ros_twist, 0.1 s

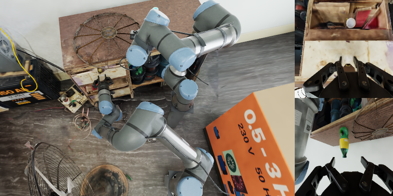R 263 -432 851, -7 -86 -50, 100 -8 0, 88. L 584 -374 461, 33 -88 -35, 94 35 0, 43. Camera 213 202 1499, 3 -39 -92, -100 -9 0

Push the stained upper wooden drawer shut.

right_twist: {linear: {x: 0.000, y: 0.000, z: 0.000}, angular: {x: 0.00, y: 0.00, z: 0.00}}
right_gripper: {position: 0.087}
left_twist: {linear: {x: 0.015, y: -0.047, z: 0.002}, angular: {x: 0.00, y: 0.00, z: 0.00}}
left_gripper: {position: 0.042}
